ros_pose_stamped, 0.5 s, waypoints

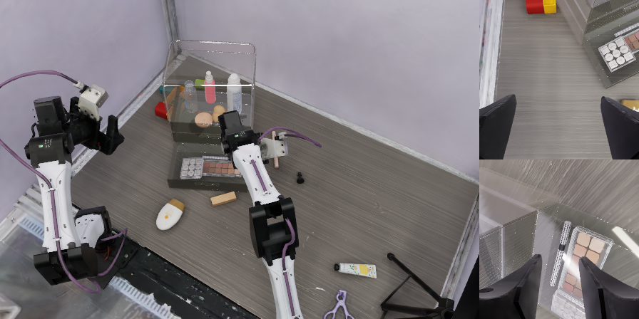R 415 84 100, 58 -1 -81, -67 -57 -47, 36. L 195 365 274, 86 0 -50, 0 -100 0, 80. Camera -231 -288 1215, 47 28 -84, 51 -86 0
right_pose: {position: {x: 0.4152, y: 0.0839, z: 0.1001}, orientation: {x: -0.842, y: 0.445, z: -0.274, w: 0.137}}
right_gripper: {position: 0.0360}
left_pose: {position: {x: 0.1947, y: 0.3654, z: 0.2742}, orientation: {x: -0.867, y: 0.000, z: -0.498, w: 0.000}}
left_gripper: {position: 0.0803}

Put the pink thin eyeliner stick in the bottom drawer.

right_pose: {position: {x: 0.4375, y: 0.0421, z: 0.1192}, orientation: {x: -0.916, y: 0.222, z: -0.322, w: 0.093}}
right_gripper: {position: 0.0355}
left_pose: {position: {x: 0.1949, y: 0.3655, z: 0.2744}, orientation: {x: -0.867, y: 0.000, z: -0.498, w: 0.000}}
left_gripper: {position: 0.0800}
